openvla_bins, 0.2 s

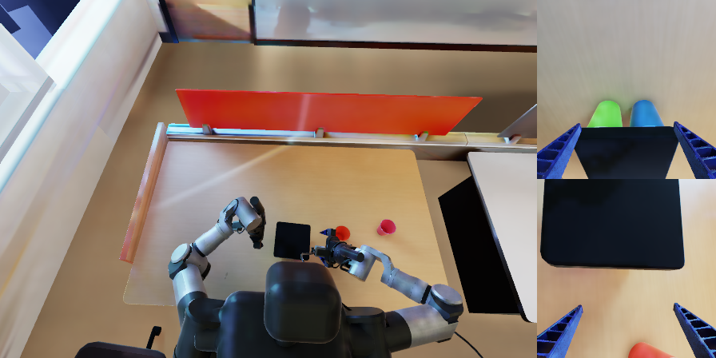R 241 305 1223, -45 0 89, 10 -99 5, 102. L -25 256 1215, 18 47 87, 11 -88 45, 102. Camera 1337, 0 -45 -89

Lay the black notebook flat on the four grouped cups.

done
